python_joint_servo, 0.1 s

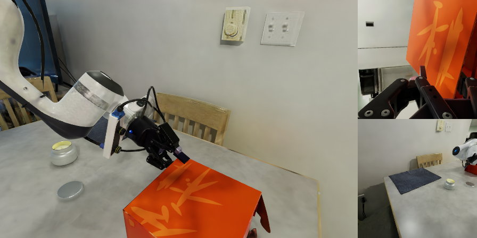R joints 30 51 -38 -100 -52 124 39, 627 -242 129, -3 -94 -35, -1 35 -94, 41. Camera 321 -436 416, 76 51 -41, 57 -82 3
arm.servo_j([0.515, 0.887, -0.656, -1.752, -0.911, 2.167, 0.685])
arm.gripper.move(0.041)

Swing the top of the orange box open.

arm.servo_j([0.528, 0.863, -0.675, -1.797, -0.948, 2.216, 0.724])
arm.gripper.move(0.040)
